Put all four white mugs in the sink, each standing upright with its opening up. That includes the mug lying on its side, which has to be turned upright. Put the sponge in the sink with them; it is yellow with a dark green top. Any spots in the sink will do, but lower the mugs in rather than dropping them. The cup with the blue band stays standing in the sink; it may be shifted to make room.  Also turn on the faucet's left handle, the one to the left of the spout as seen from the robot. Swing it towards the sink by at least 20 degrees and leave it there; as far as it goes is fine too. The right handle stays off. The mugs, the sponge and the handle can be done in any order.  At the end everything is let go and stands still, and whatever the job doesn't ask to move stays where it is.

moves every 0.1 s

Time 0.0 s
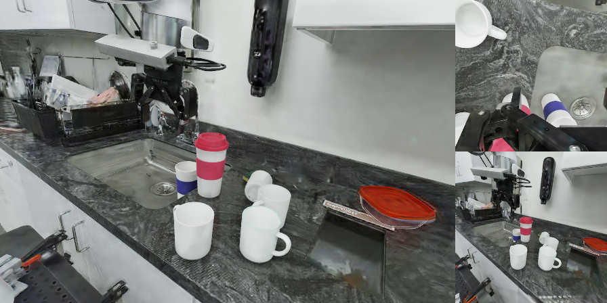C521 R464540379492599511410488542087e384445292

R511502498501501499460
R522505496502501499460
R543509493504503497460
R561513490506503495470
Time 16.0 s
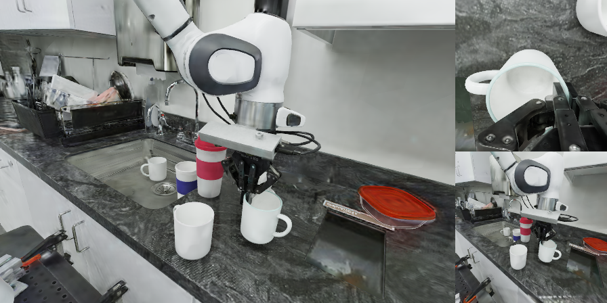C521 R514569364502600501415501553006e416443330

R494448575500494498494
R494453581498494497494
R498458582496494497494
R504462581496494498494
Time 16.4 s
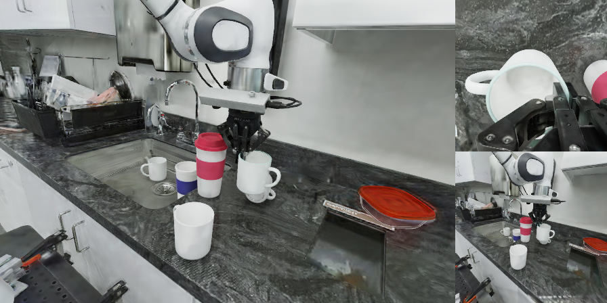C521 R511557390504600504411502545006e414443332

R507468582495494499494
R508473585496495501494
R498481585496496501494
R488487585496495501494
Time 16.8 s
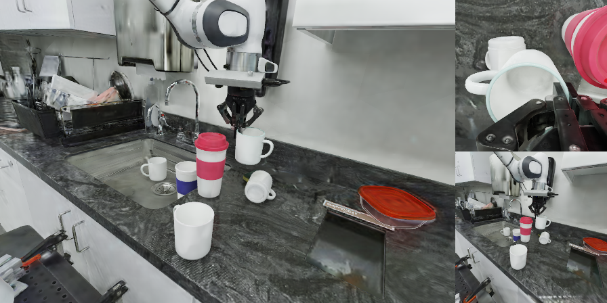C521 R509550416504600504407502537006e415447344

R470496578497496501494
R456501571497498501494
R444508561
R437512553499502500494
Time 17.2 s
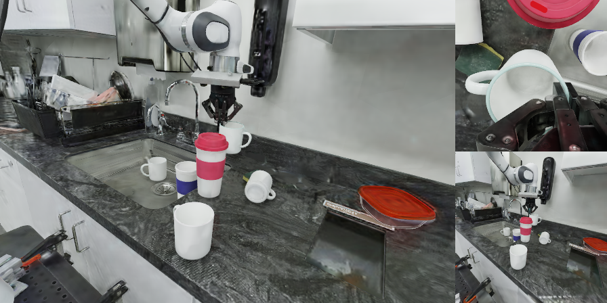C521 R495553439502600503405501531006e414451355

R437516551499502500494
R440519553499502500494
R446524556
R452527561499502500494
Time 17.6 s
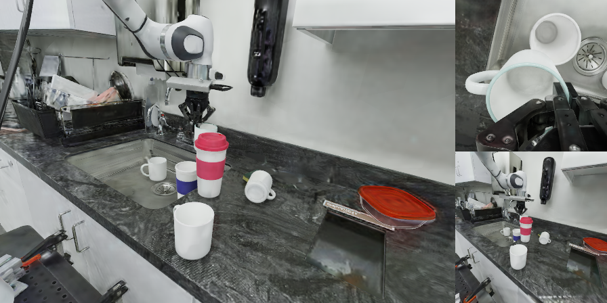C521 R473561455500600502404499529006e410453361

R462531563
R469534564
R478542554499504498494
R483548544499505499494
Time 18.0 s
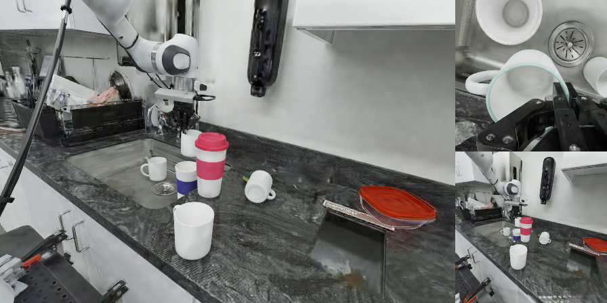C521 R460573471499600502404498528006e408462372

R491560529499506499494
R498569518498507499494
R507571507498508498494
R513569501499508498494
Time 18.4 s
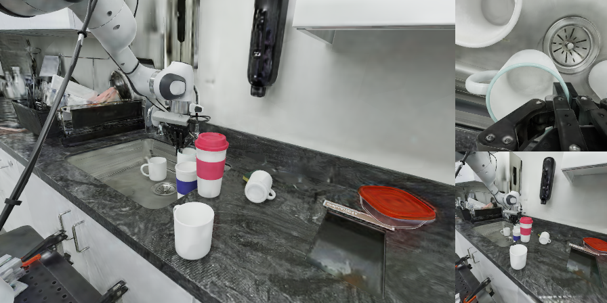C521 R457595474499600500405499531006e408472382

R514558501500507498494
R513548503501506499494
R509533506501504499494
R507523509501503500494
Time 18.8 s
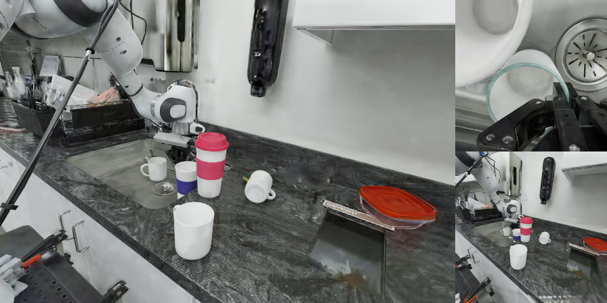C521 R459612472500600499406500534006e410480387

R505512510501503500494
R505505510502503500494
R505502508501503500494
R505502506
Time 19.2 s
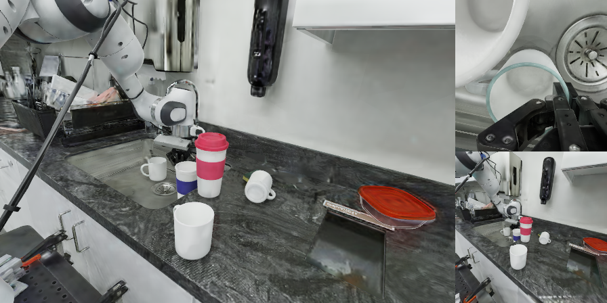C521 R459614473500600499406500534006e411482388

R505502506
R505502506
R505502506
R505502506
R504502505
R503503503
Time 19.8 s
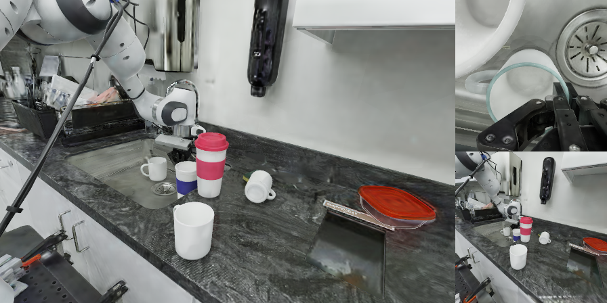C521 R460614474500600500407500536006e411483389

R502503500
R501503499
R500503498
R500503497
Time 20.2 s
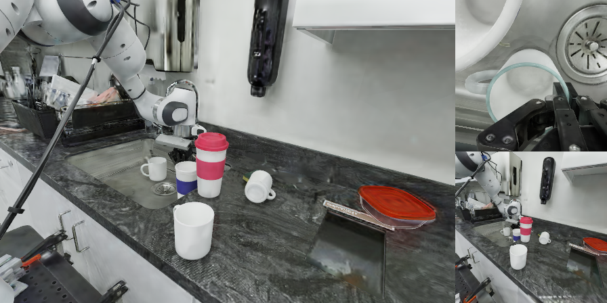C521 R460614475500600501407500537006e412483389

R500503497
R500503497
R500503497
R500503497
R500503497
R500503497
R500502497499499500526
R500502497499499500526
R500502497499499500525
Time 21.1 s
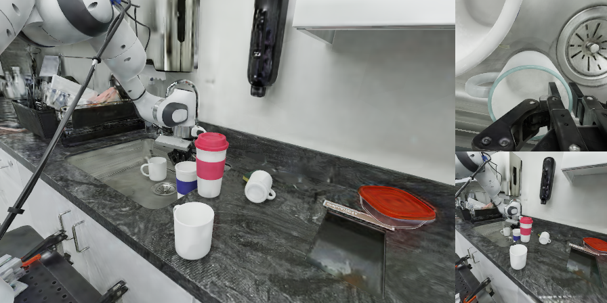C521 R460616474500600500407500537021e412484389

R501498498500499499516
R501482501500499499506
R500468503
R499446500
